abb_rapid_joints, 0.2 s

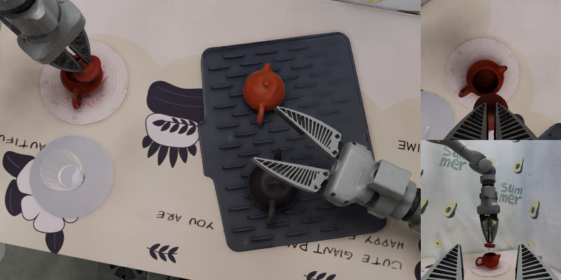R joints -31 -58 -98 -71 85 60 60, 301 -71 189, 25 96 12, 97 -26 0, 79. L joints -50 36 160 -82 145 17 46, 392 277 127, 0 -13 -99, 85 -52 7, 9. Base. Camera 91 -9 1035, 22 4 -98, 17 -98 0
T_ROB_R: MoveAbsJ [-30.6,-57.5,-97.7,-71.0,85.0,59.8,60.4], vmax, fine, tool0;
T_ROB_R: g_MoveTo 78.6;
T_ROB_L: MoveAbsJ [-50.5,35.7,160.0,-81.7,145.1,17.3,46.0], vmax, fine, tool0;
T_ROB_L: g_MoveTo 9.2;
Set_base [0.0,0.0,0.0];

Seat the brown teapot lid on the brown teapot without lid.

T_ROB_R: g_MoveTo 80.0;
T_ROB_L: MoveAbsJ [-50.5,35.0,159.6,-83.0,147.5,13.8,45.6], vmax, fine, tool0;
T_ROB_L: g_MoveTo 3.2;
Set_base [0.0,-0.1,0.0];
